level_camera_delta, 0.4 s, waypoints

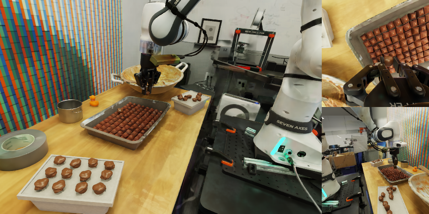R -33 290 742, -2 100 0, -70 -1 -72, 23. Camera 417, 5 44 90, 99 -11 0

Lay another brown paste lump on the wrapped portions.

R429566459499501498499
